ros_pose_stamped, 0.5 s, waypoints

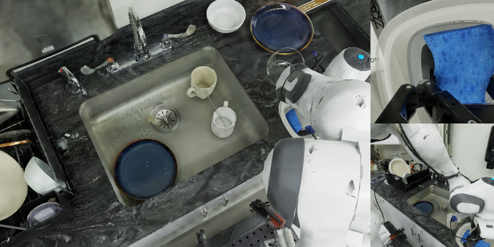R 356 -339 23, 1 -1 -100, 97 -23 1, 63. Camera 154 196 999, 34 -17 -92, -45 -89 0
pose: {position: {x: 0.3563, y: -0.3390, z: 0.0233}, orientation: {x: 0.784, y: 0.620, z: 0.003, w: 0.005}}
gripper: {position: 0.0635}

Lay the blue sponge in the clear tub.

pose: {position: {x: 0.3524, y: -0.3486, z: 0.0133}, orientation: {x: 0.778, y: 0.627, z: -0.008, w: 0.017}}
gripper: {position: 0.0806}
